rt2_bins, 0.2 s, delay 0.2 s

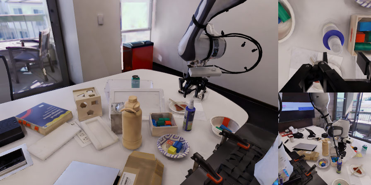R 443 -212 207, 0 0 -100, 60 80 0, 55. Camera 35 516 639, 65 -60 -47, -67 -75 2

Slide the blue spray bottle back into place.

0 129 128 128 128 128 128 95
